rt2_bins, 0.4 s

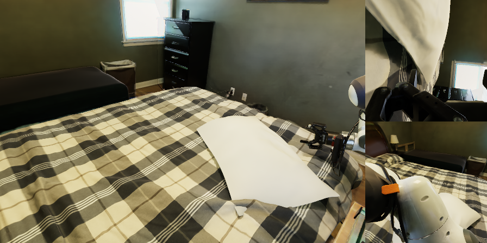R 422 -520 189, 94 25 -23, 22 5 97, 88. Camera 189 553 747, 65 -56 -51, -63 -78 6

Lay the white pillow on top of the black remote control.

0 128 128 128 128 128 128 0
